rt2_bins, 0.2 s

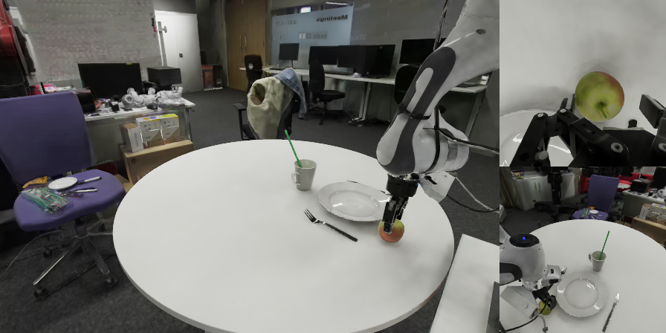R 314 -170 57, -2 2 -100, -1 100 2, 84. Camera 174 563 555, 63 -65 -43, -72 -69 -2

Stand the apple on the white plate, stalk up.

0 128 128 123 128 128 128 13
